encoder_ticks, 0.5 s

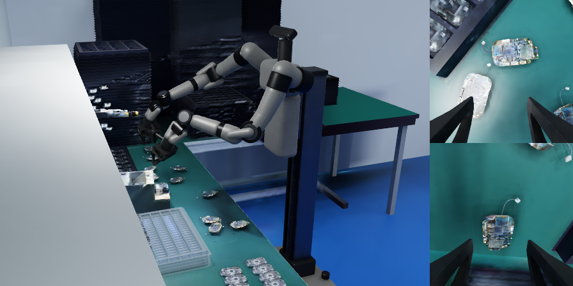R joints -37 52 -39 -76 -36 2 -71, 490 -421 59, 3 -18 -98, 99 10 1, 54. L joints -20 -5 -37 -88 -13 68 -31, 518 -121 75, 30 -43 -85, -82 -57 0, 53. Camera 950 1680 829, -34 -88 -34, -93 36 0
1632,2639,1606,1187,1637,2073,1246,54,1823,1996,1623,1050,1900,2818,1691,53

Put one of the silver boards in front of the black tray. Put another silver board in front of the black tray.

1625,2679,1589,1122,1695,1998,1234,55,1701,2201,1556,988,1938,2783,1502,54
